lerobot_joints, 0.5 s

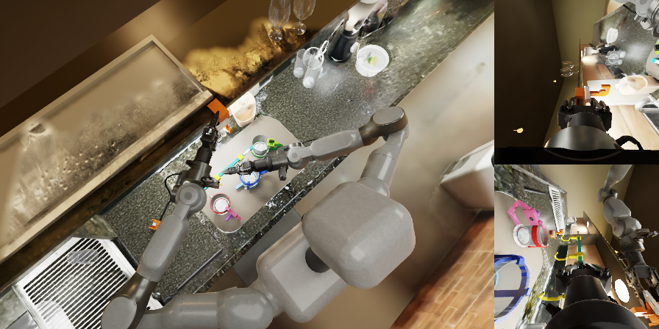R joints 6 23 -78 119 -30 2 27, 415 29 210, 44 90 1, 0 -1 100, 12. L joints -31 -34 62 -120 2 11 0, 524 -51 422, 57 -82 0, 0 0 -100, 46. Camera 132 133 1272, 23 -18 -96, -62 -79 0
{"right_j1.pos": 5.6, "right_j2.pos": 23.1, "right_j3.pos": -77.6, "right_j4.pos": 118.8, "right_j5.pos": -29.7, "right_j6.pos": 1.7, "right_j7.pos": 27.2, "right_grip.pos": 13, "left_j1.pos": -31.5, "left_j2.pos": -34.4, "left_j3.pos": 61.8, "left_j4.pos": -119.9, "left_j5.pos": 2.1, "left_j6.pos": 10.7, "left_j7.pos": 0.2, "left_grip.pos": 51}

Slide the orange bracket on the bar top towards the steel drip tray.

{"right_j1.pos": 5.6, "right_j2.pos": 23.1, "right_j3.pos": -77.6, "right_j4.pos": 118.8, "right_j5.pos": -29.7, "right_j6.pos": 1.7, "right_j7.pos": 27.2, "right_grip.pos": 0, "left_j1.pos": -29.2, "left_j2.pos": -26.1, "left_j3.pos": 59.0, "left_j4.pos": -121.0, "left_j5.pos": 3.0, "left_j6.pos": 3.5, "left_j7.pos": 1.2, "left_grip.pos": 0}
